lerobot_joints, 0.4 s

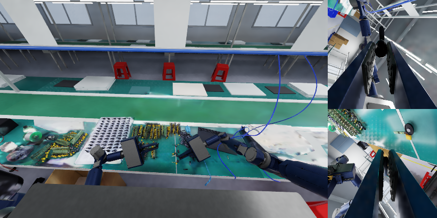R joints -51 86 114 -7 36 92 -6, 455 -105 63, -30 86 -42, -57 -52 -64, 5. L joints -95 -117 65 -81 -76 103 -29, 429 51 238, 14 -95 27, 61 30 73, 14. Torso joints 570. Base. Camera 111 0 782, 75 2 -66, 3 -100 1
{"right_j1.pos": -50.8, "right_j2.pos": 85.6, "right_j3.pos": 113.6, "right_j4.pos": -7.3, "right_j5.pos": 36.3, "right_j6.pos": 92.1, "right_j7.pos": -5.9, "right_grip.pos": 6, "left_j1.pos": -95.3, "left_j2.pos": -116.8, "left_j3.pos": 64.7, "left_j4.pos": -80.9, "left_j5.pos": -75.5, "left_j6.pos": 102.9, "left_j7.pos": -29.2, "left_grip.pos": 16, "t1.pos": 570.3, "forward.pos": 0.0, "left.pos": 0.0, "turn_left.pos": 0.0}

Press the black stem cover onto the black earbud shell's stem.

{"right_j1.pos": -50.8, "right_j2.pos": 85.7, "right_j3.pos": 114.8, "right_j4.pos": -7.3, "right_j5.pos": 35.2, "right_j6.pos": 92.3, "right_j7.pos": -5.9, "right_grip.pos": 1, "left_j1.pos": -95.2, "left_j2.pos": -117.3, "left_j3.pos": 64.7, "left_j4.pos": -82.4, "left_j5.pos": -75.2, "left_j6.pos": 103.2, "left_j7.pos": -30.3, "left_grip.pos": 10, "t1.pos": 570.3, "forward.pos": 0.0, "left.pos": 0.0, "turn_left.pos": 0.0}
